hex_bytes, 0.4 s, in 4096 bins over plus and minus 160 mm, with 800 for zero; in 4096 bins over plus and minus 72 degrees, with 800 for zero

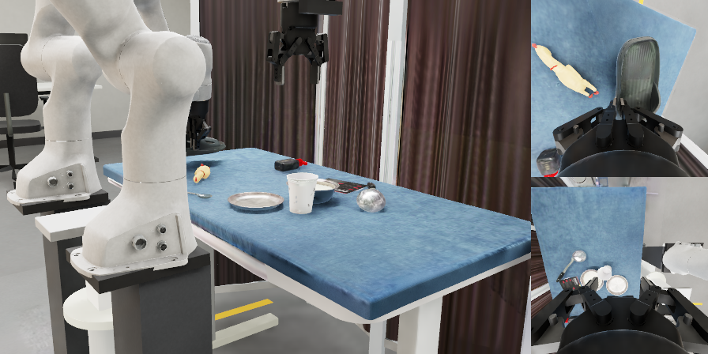R 67 67 1122, 0 100 -1, -81 -1 -59, 85. L -220 293 1650, -8 97 24, -69 -23 69, 6. Camera 377, 0 24 97, 100 -1 0

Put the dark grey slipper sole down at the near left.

80080080080080080000089A8A498683779F99DFFF
